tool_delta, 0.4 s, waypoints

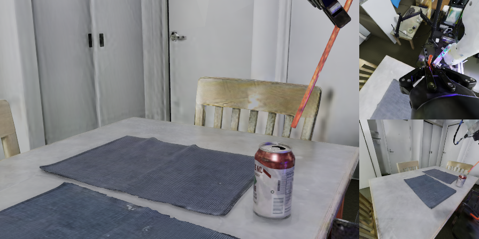R 244 -9 629, 67 75 -2, -8 5 -100, 8. Camera 323, 0 23 97, 100 0 0

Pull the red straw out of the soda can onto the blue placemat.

R374507411502470464492
